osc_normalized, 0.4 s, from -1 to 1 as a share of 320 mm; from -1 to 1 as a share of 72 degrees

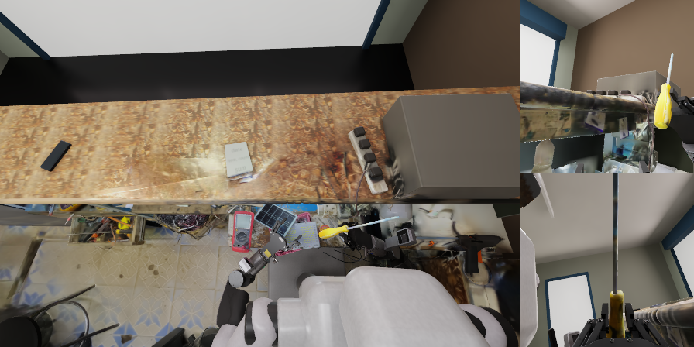R 215 -10 360, 19 75 63, 97 -6 -22, 19. L 231 138 244, 64 -69 33, -75 -65 8, 70. Camera 133 197 1074, 35 6 -94, 2 -100 -6

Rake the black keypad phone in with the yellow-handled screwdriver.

[0.000, 0.000, 0.000, 0.000, 0.000, 0.000, 1.00, -0.097, -0.196, 0.083, -0.025, -0.261, -0.200, -1.00]
